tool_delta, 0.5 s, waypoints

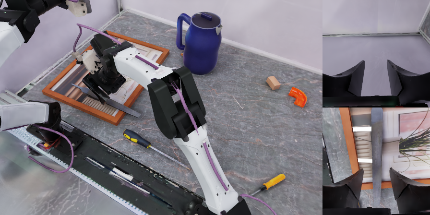R -191 654 575, -47 84 27, 51 1 86, 59. L -274 338 759, 55 1 84, 0 100 -1, 48. Camera 716, 0 78 62, 100 0 0

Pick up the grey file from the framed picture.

R495500524501499499499
